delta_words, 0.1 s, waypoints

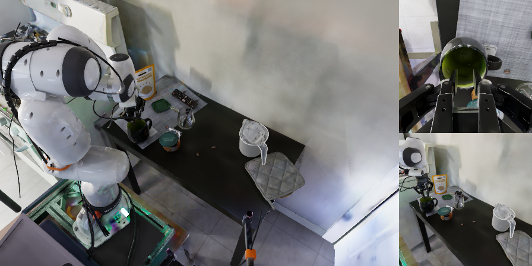R -289 940 836, 0 100 1, 61 -1 80, 25. Camera 1080, 0 78 63, 100 0 0

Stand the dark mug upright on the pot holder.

R right 1 down 45 tipaway 0
